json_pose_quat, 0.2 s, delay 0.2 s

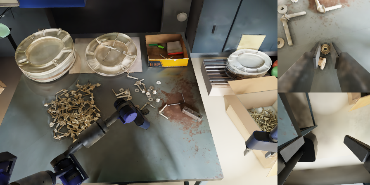R 420 -464 117, 1 1 -100, 1 -100 -1, 90. L 590 69 26, 31 -38 -87, -77 -64 0, 21. Camera -71 23 1086, 63 9 -77, 13 -99 0
{"right": {"position": [0.420, -0.464, 0.117], "rotation": [0.004, -1.000, -0.003, -0.003], "gripper": 0.090}, "left": {"position": [0.590, 0.069, 0.026], "rotation": [0.107, 0.876, -0.412, 0.229], "gripper": 0.021}}

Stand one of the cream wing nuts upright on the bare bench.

{"right": {"rotation": [0.004, -1.000, -0.002, -0.003]}, "left": {"position": [0.589, 0.070, 0.048], "rotation": [0.108, 0.876, -0.411, 0.229], "gripper": 0.018}}
